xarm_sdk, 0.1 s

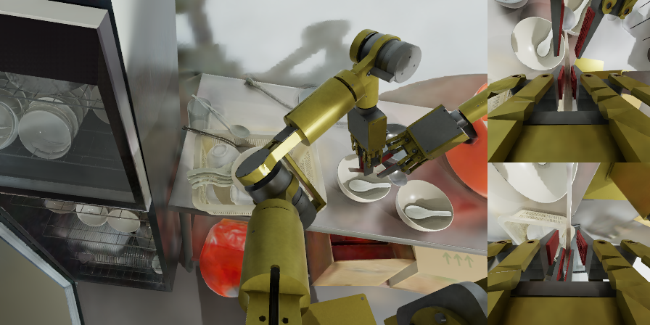R 429 -57 233, -4 60 -80, -100 -4 2, 28. L 429 -11 244, -20 -32 -93, -97 -10 24, 10. Camera 38 465 939, 53 -20 -82, -20 -97 10
right.set_servo_cartesian([428.7, -57.0, 233.1, 178.4, 36.7, -88.4])
right.set_gripper_position(283)
left.set_servo_cartesian([429.1, -11.4, 243.6, 165.5, -17.2, -80.0])
left.set_gripper_position(101)

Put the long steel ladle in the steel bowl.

right.set_servo_cartesian([426.5, -46.7, 219.9, 178.3, 36.6, -88.5])
left.set_servo_cartesian([430.7, -8.4, 241.8, 165.7, -16.8, -79.7])
left.set_gripper_position(0)
